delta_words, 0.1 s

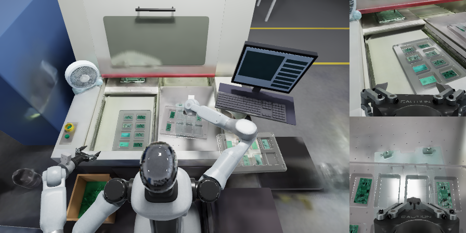R 118 1170 802, 3 92 40, 100 0 -9, 0. L -509 1091 487, 27 59 76, 93 3 -35, 101. Camera 1239, 1 83 56, 100 -1 0

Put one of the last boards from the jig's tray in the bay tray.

R right 73 up 1 away 7 tipnear 1
